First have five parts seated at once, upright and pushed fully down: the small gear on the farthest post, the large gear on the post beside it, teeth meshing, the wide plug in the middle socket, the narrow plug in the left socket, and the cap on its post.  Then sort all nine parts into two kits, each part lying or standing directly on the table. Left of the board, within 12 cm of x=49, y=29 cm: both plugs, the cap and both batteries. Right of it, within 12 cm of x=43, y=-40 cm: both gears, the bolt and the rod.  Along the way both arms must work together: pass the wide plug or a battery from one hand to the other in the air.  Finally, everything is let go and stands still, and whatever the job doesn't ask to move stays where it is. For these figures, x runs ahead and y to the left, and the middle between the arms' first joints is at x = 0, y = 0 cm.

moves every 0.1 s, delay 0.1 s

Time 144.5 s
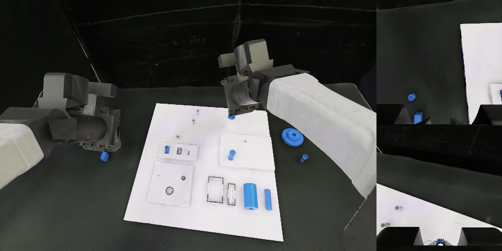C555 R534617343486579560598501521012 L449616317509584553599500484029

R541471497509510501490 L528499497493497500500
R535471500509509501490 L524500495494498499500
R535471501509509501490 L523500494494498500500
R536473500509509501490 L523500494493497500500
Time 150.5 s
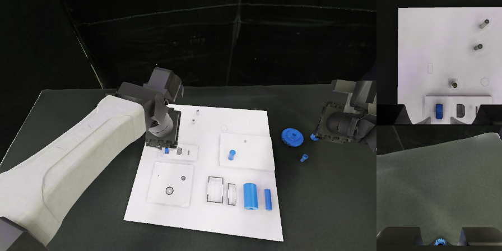C555 R597627329517574565596501474012 L484625317505594535599500486029

L501507507
L501506507
L501506507
L501506506
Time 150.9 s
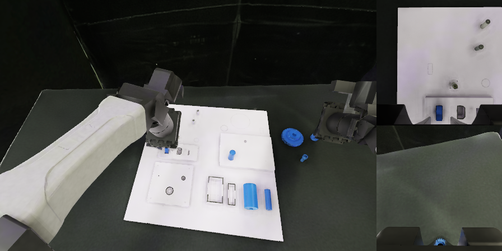C555 R597627328517574565596501474012 L484626318505593535599500486029

L500505503
L499504501
L499502500
hold
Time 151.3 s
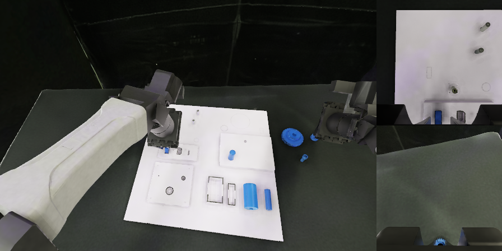C555 R597627328517574565596501474012 L484627319506593537599499486029

hold
hold
hold
R500499500500500500525 L499500499499500500471
R500499500500500500525 L499500499499500500471
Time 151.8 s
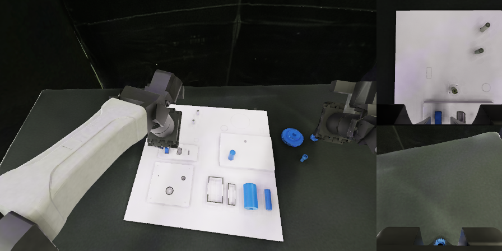C555 R597627328517574565596501474012 L484627319506593537599499486023

R500499500500500500522 L499500499499500500484
L502499499499500499495
L502499499499500499495
L501499499499500499495
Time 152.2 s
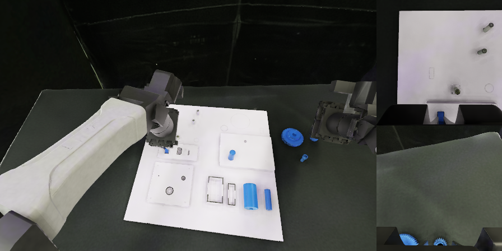C555 R597627328517574565596501474036 L483627319504593537599501487006

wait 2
R500491500 L501493499
R500482500 L501486499
R499472499 L501477499
R498461499 L500470498
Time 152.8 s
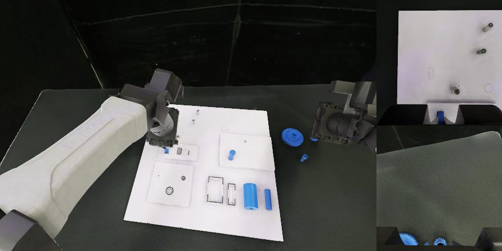C555 R596628328517574565596501474036 L484626319504593536599501487006

R488455499499497499500 L493464497
R479453496498495499500 L485462495
R466462492495491499500 L472469491
R456473487491489499500 L462473490
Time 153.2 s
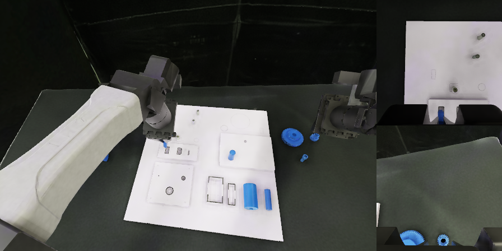C555 R593620328515576564597501476036 L482619321505593537599500488006

R456481483489489499500 L460474489
R457483481488489498500 L457473488502503500495
R458482481489489498500 L458473488504504500495
R458479482490488497500 L458474490504504500495
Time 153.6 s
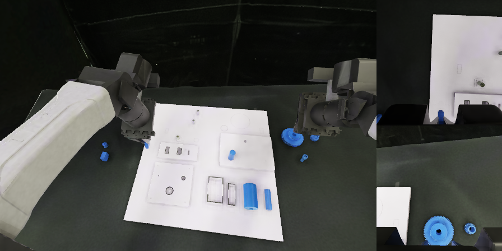C555 R578618325506582557599500488036 L468618319503594533600500491006

R472480486493492497500 L472476496506504499495
R473481485493492497500 L473477499507505499495
R471482484492492497500 L470478498507505499495
R465481484491490497500 L464477498507505499495
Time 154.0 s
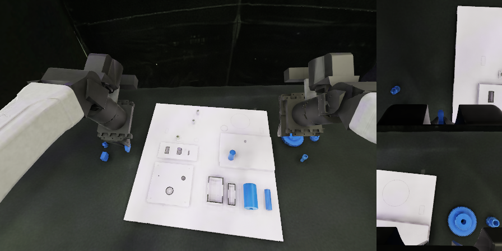C555 R566616321501587549600500499036 L456617316503595530600500490006

R471483488493492497500 L472476502508504500495
R471488486491492497500 L469475502509504500495
R471494483489492496500 L469477501509505500495
R465495482487490496500 L464477499508505500495
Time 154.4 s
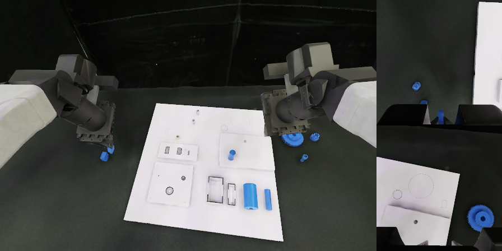C555 R555612319496589545600500509036 L445616315504595530600499490006

R472498484489492497500 L471477501508504501495
R472498483489492497500 L471483502508503501495
R472497482488492497500 L474488501508504501495
R471496484488492497500 L476490500508505501495
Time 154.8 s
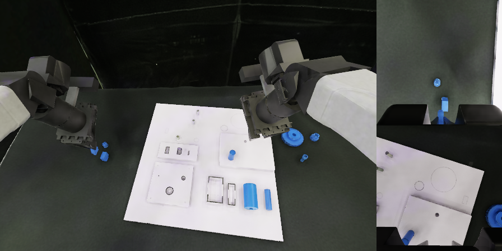C555 R544611316493593536598500519036 L434617315504595530600499491006

R469496484489492497500 L479495502508504501495
R474497483490493497500 L483497505509504501495
R481497484491495497500 L489496507510504501495
R486499487492496498500 L495496508510504501495
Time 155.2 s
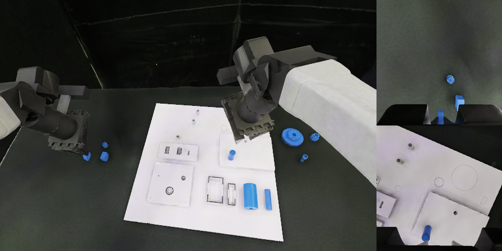C555 R534610314492595529596500528036 L427622313505596529599498490006

R488501489493497498500 L497494509510503501495
R489502491494498499500 L498492510510503502495
R491501492495498499500 L498488510509502502495
R493502494496499499500 L497488509509502502495
